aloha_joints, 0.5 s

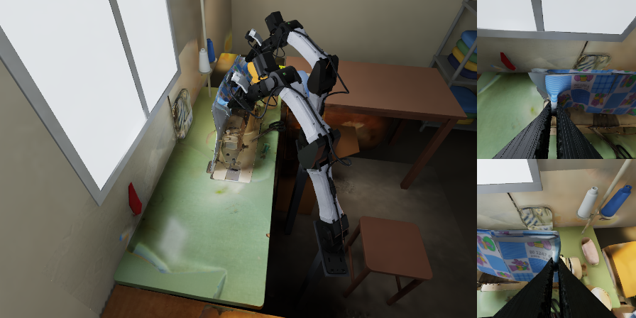R joints -59 91 106 -64 -35 -32, 284 -509 360, 77 -16 -61, -23 -97 -3, 9. L joints -57 125 154 -74 -34 -32, 358 -147 370, 79 -19 -58, -20 -98 4, 8. Camera 337 680 964, -1 -68 -73, -100 1 0
[-1.001, 2.189, 2.687, -1.283, -0.593, -0.566, 0.09, -1.030, 1.585, 1.844, -1.111, -0.612, -0.556, 0.09]

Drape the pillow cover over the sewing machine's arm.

[-1.137, 2.034, 2.390, -1.418, -0.626, -0.807, 0.00, -1.206, 1.537, 1.788, -1.370, -0.648, -0.873, 0.00]
